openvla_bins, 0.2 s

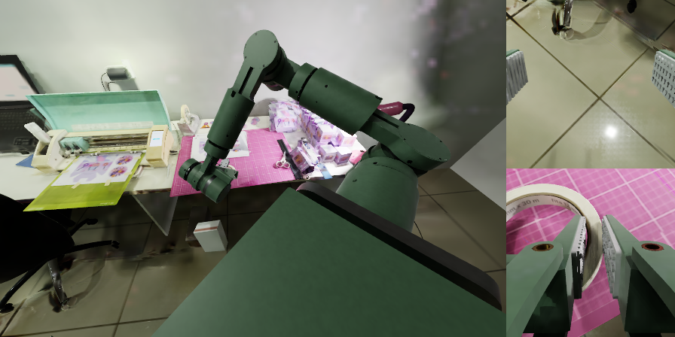R -88 21 757, 19 5 98, 96 21 -20, 12. L -693 589 544, -55 18 81, 65 -52 56, 85. Base. Head -49 46. Camera 581, -1 -71 -70

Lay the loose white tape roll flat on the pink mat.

151 135 133 133 144 138 19 128 128 128 128 128 128 255 128 128 128 128 128
